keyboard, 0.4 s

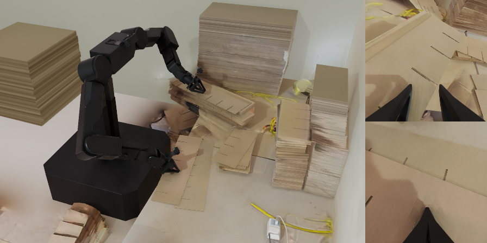R -26 1258 1404, 72 69 11, 16 -1 -99, 0. L 121 1104 1935, 79 52 -32, -24 -22 -95, 39. Camera 1274, 0 56 83, 100 0 0

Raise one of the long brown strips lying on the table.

R> d9 r35 s3 j1 L> a59 f19 s94 k24 q7 j4
